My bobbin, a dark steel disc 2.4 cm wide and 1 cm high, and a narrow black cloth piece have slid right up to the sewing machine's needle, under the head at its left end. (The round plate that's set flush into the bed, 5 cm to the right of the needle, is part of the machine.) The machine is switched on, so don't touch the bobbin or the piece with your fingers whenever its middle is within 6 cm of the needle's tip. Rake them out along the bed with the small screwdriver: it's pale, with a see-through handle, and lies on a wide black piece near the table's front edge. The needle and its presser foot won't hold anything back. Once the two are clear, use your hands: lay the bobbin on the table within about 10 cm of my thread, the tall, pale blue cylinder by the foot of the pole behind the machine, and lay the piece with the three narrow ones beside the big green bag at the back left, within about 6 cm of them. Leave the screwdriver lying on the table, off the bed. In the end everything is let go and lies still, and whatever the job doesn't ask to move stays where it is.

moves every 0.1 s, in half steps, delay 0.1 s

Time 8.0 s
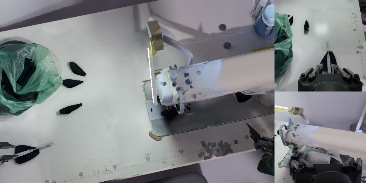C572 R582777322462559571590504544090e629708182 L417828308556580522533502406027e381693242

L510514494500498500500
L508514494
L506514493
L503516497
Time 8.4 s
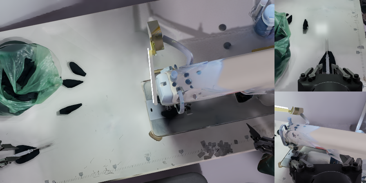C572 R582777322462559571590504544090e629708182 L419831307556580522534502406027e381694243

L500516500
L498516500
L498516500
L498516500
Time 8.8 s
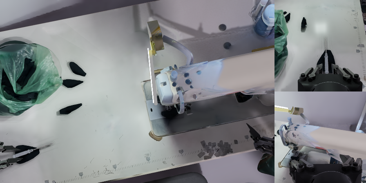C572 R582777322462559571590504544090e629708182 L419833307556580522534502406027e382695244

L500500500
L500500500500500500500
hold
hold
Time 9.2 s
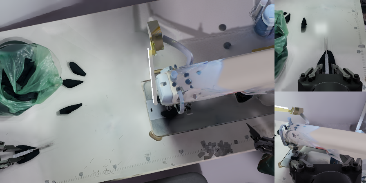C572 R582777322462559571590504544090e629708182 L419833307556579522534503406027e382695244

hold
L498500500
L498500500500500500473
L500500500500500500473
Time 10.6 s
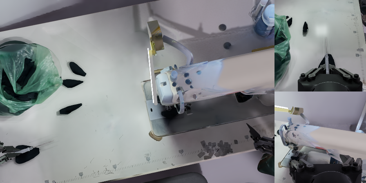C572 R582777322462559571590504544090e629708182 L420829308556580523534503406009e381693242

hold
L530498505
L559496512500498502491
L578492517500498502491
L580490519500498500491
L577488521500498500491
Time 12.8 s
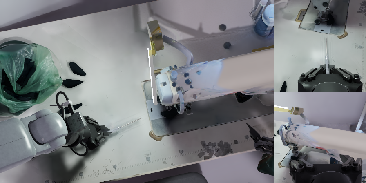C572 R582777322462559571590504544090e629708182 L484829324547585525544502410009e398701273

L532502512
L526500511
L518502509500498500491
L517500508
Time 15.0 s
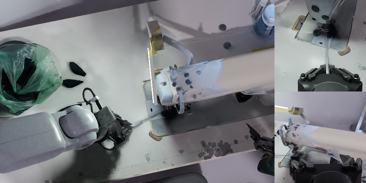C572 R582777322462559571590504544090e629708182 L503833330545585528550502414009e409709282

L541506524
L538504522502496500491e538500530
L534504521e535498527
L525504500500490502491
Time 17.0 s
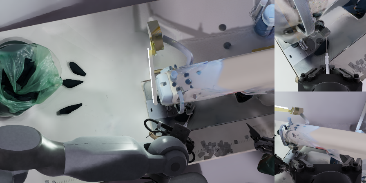C572 R582777322462559571590504544090e629708182 L539833323517588545592503460009e439734288

L534502496498492500491
L491494502499502498491
L453488505500510498491
L430486508504522501491e418464490
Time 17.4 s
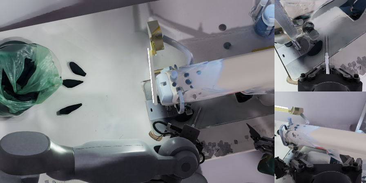C572 R582777322462559571590504544090e629708182 L538832324517588544592502460009e438736286

L434490494502534499491e416450492
L456496493500520498491
L453494497502522500491
L449490490503534497491
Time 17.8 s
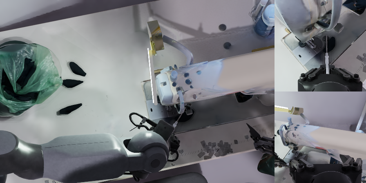C572 R582777322462559571590504544090e629708182 L529831322528587541582501443009e425728285

L449496500502520500491
L452496501502522500491e470436511
L451494498502534499491e466416514
L420498526503536503491
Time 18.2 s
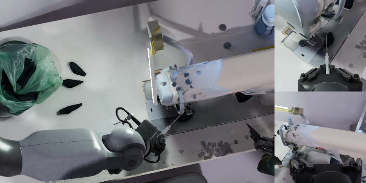C572 R582777322462559571590504544090e629708182 L517829323537586536569501427009e417716285

L430500534500536502491
L429500547501534502491
L428502550501534502491
L453504532501518502491e503464511
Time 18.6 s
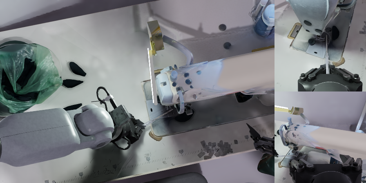C572 R582777322462559571590504544090e629708182 L505829330546586524546501411009e413704287

L456504539501518502491
L457502533500534502491
L449502566502532507491
L467502568501524506491
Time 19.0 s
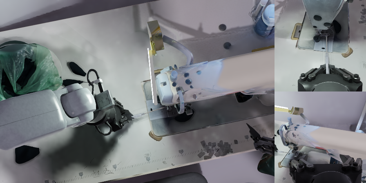C572 R582777322462559571590504544090e629708182 L497829338548586516528501404009e416698290

L484500558501520506491
L483502537501510504491
L487500528501510502491
L488502524499512504491
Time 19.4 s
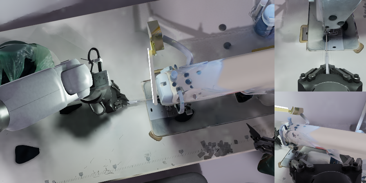C572 R582777322462559571590504544090e629708182 L495829346548587510517502402009e422697294

L491502527499510504491
L492502523501508502491e509514504
L490504516501508502491e504516501
L496502516500506502491
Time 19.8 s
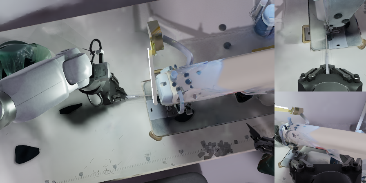C572 R582777322462559571590504544090e629708182 L494829351547588507510502401009e426698296

L496500517500506502491
L498498516500506500491
L495500513500506502491
L496502507
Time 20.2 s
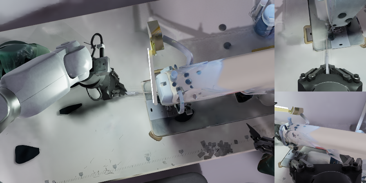C572 R582777322462559571590504544090e629708182 L494829354547588505506502400009e427700297

L496502501e495510497
L495504497e489510493
hold
hold
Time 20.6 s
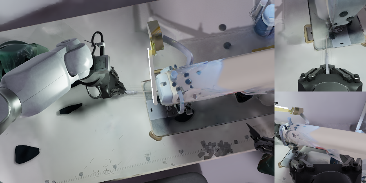C572 R582777322462559571590504544090e629708182 L494829354546589505506502400009e427701296

hold
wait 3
L501500471501484496491
L504500441501468494491
L513500415498466493491
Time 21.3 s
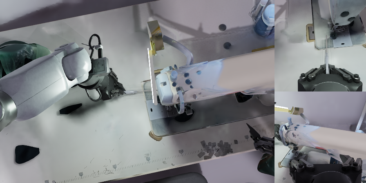C572 R582777322462559571590504544090e629708182 L492830350546588512519504402009e422701293

L526496412498468491491
L532498417500468492491
L539502417497468495491
L536498443497482497491
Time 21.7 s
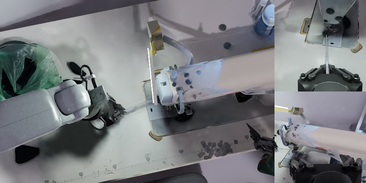C572 R582777322462559571590504544090e629708182 L496831335544587524544503410009e410704285

L539498450499484498491
L538500452500472500491
L540502444496480499491
L546500447496480499491e513518505
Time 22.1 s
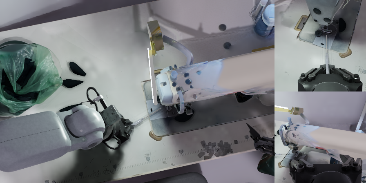C572 R582777322462559571590504544090e629708182 L503831325540587529556502417009e409709282

L544500455500470502491e520524509
L538504454498486500491
L533504481496496501491
L529502515497494505491
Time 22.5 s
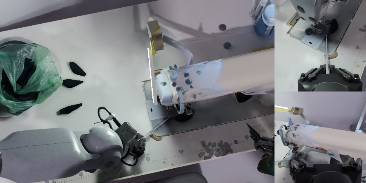C572 R582777322462559571590504544090e629708182 L508832319534588533567502426009e413713284

L538502520497496503491e548490540
L530504522498496501491e548482540
L516506527
L513508524499500504491
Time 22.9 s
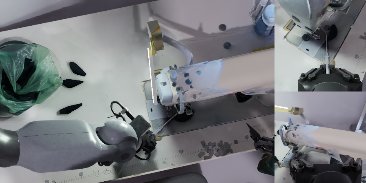C572 R582777322462559571590504544090e629708182 L516832323532589532569501427009e420712289

L515506506
L520500495500498502491
L520500486498496501491e525494516
L523500481e525492516
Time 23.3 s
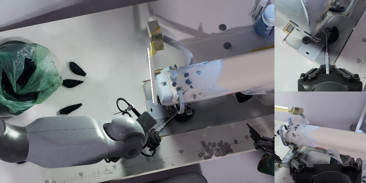C572 R582777322462559571590504544090e629708182 L519833323530590531570501429009e424713292

L518500484500498502491
L517502481
L524500479498498501491
L524498479
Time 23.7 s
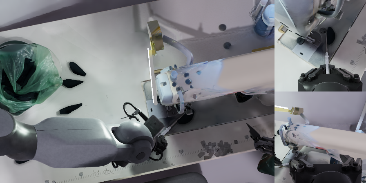C572 R582777322462559571590504544090e629708182 L522833321528591531571502430009e428713294

L523498481500498500491
L523500481500496500491
L510498494
L495496505
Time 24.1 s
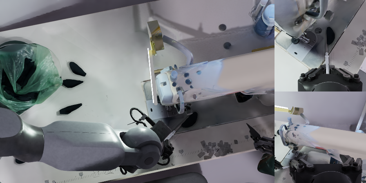C572 R582777322462559571590504544090e629708182 L525833318527591531573502431009e429714294

L487496511
L481490504505506495491e478478497
L474482496509512490491e460470488
L476490490505508495491
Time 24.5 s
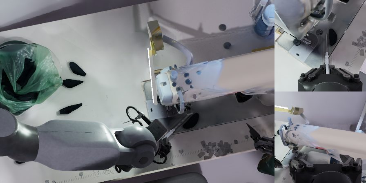C572 R582777322462559571590504544090e629708182 L522831320532589534570502428009e427712293

L494498490
L503498495
hold
hold
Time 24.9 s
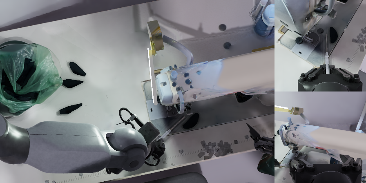C572 R582777322462559571590504544090e629708182 L521831318534588532567501426009e422708292

L474500512500512500491
L448498528500524500491
L432500541501522502491
L438498545502522500491
L440498543502526500491
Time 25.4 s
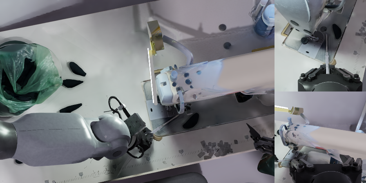C572 R582777322462559571590504544090e629708182 L512830323540588526554501416009e419702292

L440498545503520503491
L446498551501522502491
L449498556499528504491
L456498555501520504491
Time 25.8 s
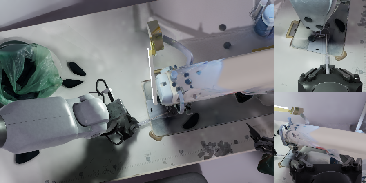C572 R582777322462559571590504544090e629708182 L501830332543588518537501407009e419696293

L462498557501520504491
L462500557499528504491
L464496557503518505491
L480498559502516509491
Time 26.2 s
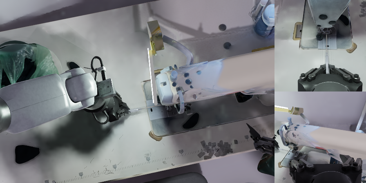C572 R582777322462559571590504544090e629708182 L494829343544589512522502402009e425693296

L503502554498524510491
L515502567502522509491e554528523
L509506564502518509491e548538516
L520514536499508504491
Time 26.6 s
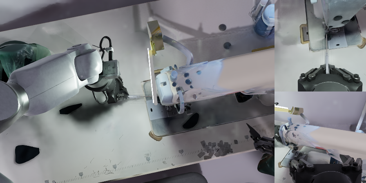C572 R582777322462559571590504544090e629708182 L495830352539592503505501400009e433695300

L526518521
L513516489
L507508473e472516487
L505502456e455510481
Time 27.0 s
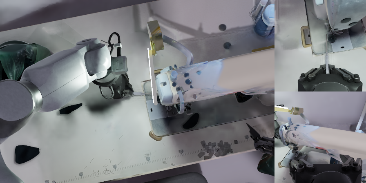C572 R582777322462559571590504544090e629708182 L498832353537593504504503400009e436699300

L510500443
L512500435
L509498436
L507498438
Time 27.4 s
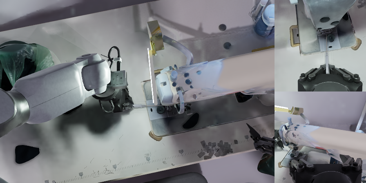C572 R582777322462559571590504544090e629708182 L499833342538592504505502400009e428700297

L505500435e462506480
L503500445e465510481
L509498455
L500492484500498498491
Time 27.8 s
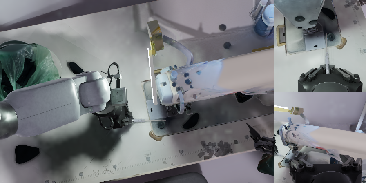C572 R582777322462559571590504544090e629708182 L499833331538592504504502400009e422700294

L488488507501496496491
L490490514
L488492507500496498491
L487492503
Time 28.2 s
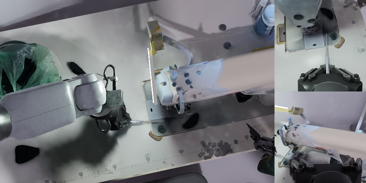C572 R582777322462559571590504544090e629708182 L496832332539592505507502400009e419699292

L485492503500496498491
L488494499499496496491e481502487
L488496497499496496491
L488496499500496498491
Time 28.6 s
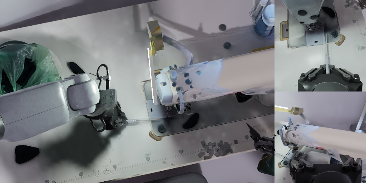C572 R582777322462559571590504544090e629708182 L493831332541591506509502400009e416699290

L490494498500496498491
L494494499
L500496502
L503496503
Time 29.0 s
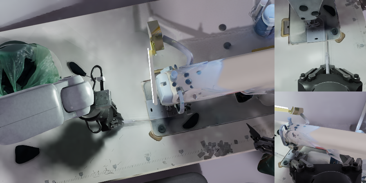C572 R582777322462559571590504544090e629708182 L492831331541591506511502401009e414699289

L503496503
L503498503
L503498503
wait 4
L480500491501496496491
L465500483501492494491
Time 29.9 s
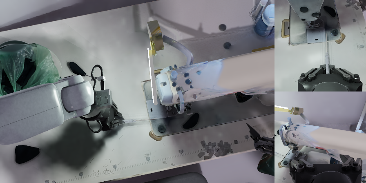C572 R582777322462559571590504544090e629708182 L492830332543590508512503401009e412699288

L458504477499490494491
L470504478499494496491
L474506481499494498491
L485504486
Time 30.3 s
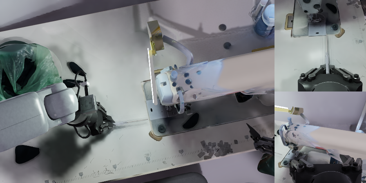C572 R582777322462559571590504544090e629708182 L485830329545588511518503402009e407699283

L488508489
L490512489500500498491
L486516490
L484516490
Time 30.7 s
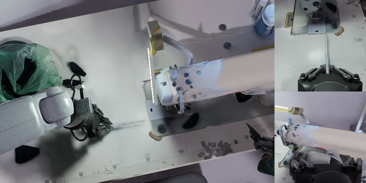C572 R582777322462559571590504544090e629708182 L483832328547588511519503402009e405699281

L485514492498498500491
L485512494
L489510495500498500517
L495506495500500500517
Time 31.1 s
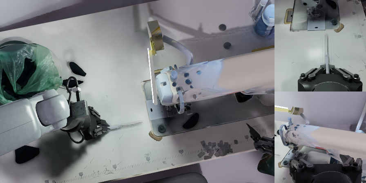C572 R582777322462559571590504544090e629708182 L482833327547587512520503402011e404700280

L495504495500500502514
L498504493
L499504494
L499502496
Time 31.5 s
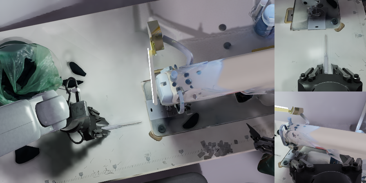C572 R582777322462559571590504544090e629708182 L481833327547588512520503402025e403700279

L499502498
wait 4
L518468492501494496506
L536436486502488492506
L563446486505484487508
L577472488505480487505
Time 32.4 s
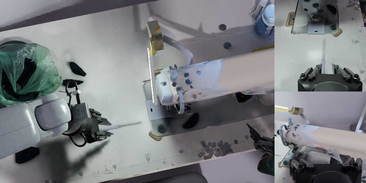C572 R582777322462559571590504544090e629708182 L487826326549586518528504404031e401699277

L580490476503480486500
L551492486502488490500
L548492487502486490500
L559490496505480489500
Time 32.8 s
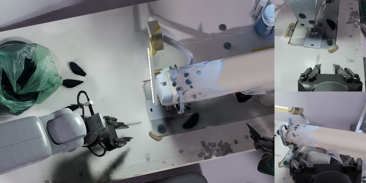C572 R582777322462559571590504544090e629708182 L499825323551582526540504409034e401705276

L577490480503480486500
L548492487502488490500
L551496492502486490508
L560498506507478489508
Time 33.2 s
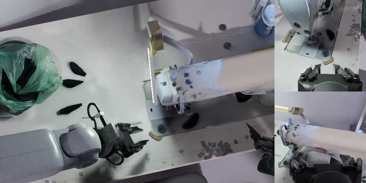C572 R582777322462559571590504544090e629708182 L510824322553577535552504415036e403712275

L574498493505480487505
L569504502505482489500
L570508515504482491500
L567512520504482493500
